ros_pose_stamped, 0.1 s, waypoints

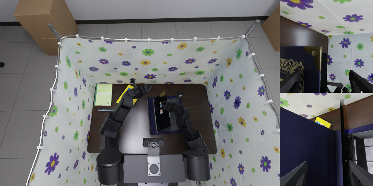R 403 -124 228, 59 54 -60, 6 -77 -63, 60. L 492 3 287, 46 -76 -45, 4 -49 87, 71. Camera 26 51 1289, 40 1 -92, -1 -100 -1
right_pose: {position: {x: 0.4035, y: -0.1236, z: 0.2282}, orientation: {x: -0.892, y: 0.075, z: -0.301, w: 0.328}}
right_gripper: {position: 0.0601}
left_pose: {position: {x: 0.4919, y: 0.0033, z: 0.2867}, orientation: {x: 0.841, y: 0.136, z: 0.195, w: 0.485}}
left_gripper: {position: 0.0714}

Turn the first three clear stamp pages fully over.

right_pose: {position: {x: 0.4084, y: -0.1763, z: 0.1989}, orientation: {x: -0.892, y: 0.074, z: -0.301, w: 0.328}}
right_gripper: {position: 0.0599}
left_pose: {position: {x: 0.4897, y: 0.0220, z: 0.2862}, orientation: {x: 0.842, y: 0.133, z: 0.190, w: 0.486}}
